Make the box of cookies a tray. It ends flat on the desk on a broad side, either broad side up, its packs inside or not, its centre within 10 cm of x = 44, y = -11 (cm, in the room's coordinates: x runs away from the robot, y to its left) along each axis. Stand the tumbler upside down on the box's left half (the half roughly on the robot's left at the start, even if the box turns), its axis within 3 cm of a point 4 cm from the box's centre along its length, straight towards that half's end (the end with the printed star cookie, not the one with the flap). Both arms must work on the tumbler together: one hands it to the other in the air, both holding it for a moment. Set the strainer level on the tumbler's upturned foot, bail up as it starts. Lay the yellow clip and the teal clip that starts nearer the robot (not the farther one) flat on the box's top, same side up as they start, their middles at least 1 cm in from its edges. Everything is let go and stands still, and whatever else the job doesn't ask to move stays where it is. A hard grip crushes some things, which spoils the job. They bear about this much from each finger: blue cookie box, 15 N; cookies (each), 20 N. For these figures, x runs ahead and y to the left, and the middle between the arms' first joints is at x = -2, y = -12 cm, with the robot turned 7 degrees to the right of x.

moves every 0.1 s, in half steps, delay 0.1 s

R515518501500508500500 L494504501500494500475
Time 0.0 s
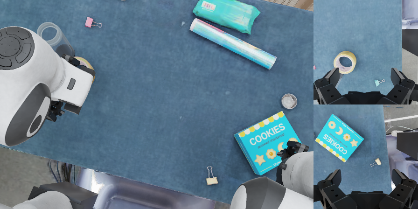C579 R564695252499600502461501408085e519613141 L444696298500600503465503406085e403613185

R527536500500516500500 L490508500500490500475
R545562500498526500500 L478520501500476500478
R555582497496534501500 L466532502500466500488
R544572496496528501500 L467532501500470500500
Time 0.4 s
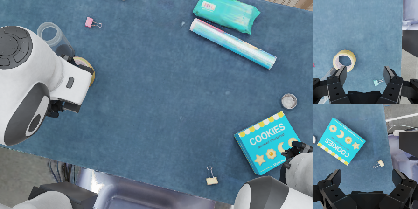C579 R567698252500600503455503411085e518612143 L442696298500600503470502405061e403613184

R547576497496530501500 L464542502500464500500
R551576498496532501500 L460546503502458500500
R540562497496526499500 L468540503502464500500
R546570495496528499500 L464546502502460500500
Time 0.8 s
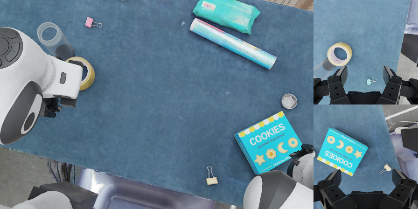C579 R574707252499600503443502418085e520610149 L437700299499600502487502401059e405613184

R551576496496532499500 L462548503502456500500
R542564496496526499500 L468542503500464500500
R548572495496528499500 L464544502500460498500
R552576496496530499500 L462548505500456498500
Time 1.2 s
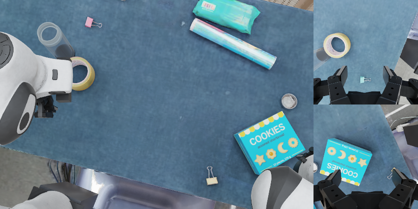C579 R580716252499600503432502426085e522607157 L431705299499600502505502400059e408613183

R544564494496526499500 L470542503500464500500
R548572493494528499500 L468546503500460498500
R550578494494530499500 L464550504500456498500
R542564496494526499500 L472542504500464498500
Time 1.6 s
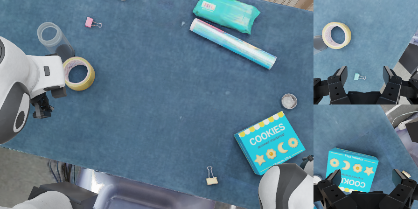C579 R587724252499600503423501436085e527605165 L426709300499600502523502403059e410612184

R542574496494528499500 L468546503500460498500
R545582498494532499500 L464550504500456498500
R537568500496526499500 L472542503500464498500
R534578498494520499500 L468548503500460498500
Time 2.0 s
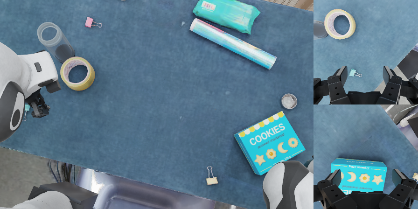C579 R592733252500600502415501447085e532605173 L421714300499600502541502409059e413611186

R533584500494514499500 L464550504500454498500
R527592502496510499500 L458556504500448498500
R523598501496506501500 L453562503500444498500
R516576500 L451564503500442498500
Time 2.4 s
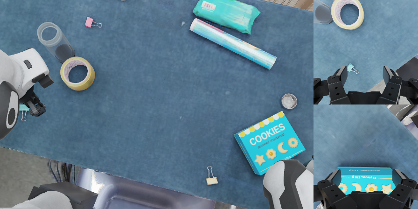C579 R595743251500600502412501452085e539605182 L414719301499600502559502419059e415610189

R511552502 L452564505500442498500
R509528502 L454562505500442498500
R507512504 L454562505500442498500
R505506503 L454562505500442498500
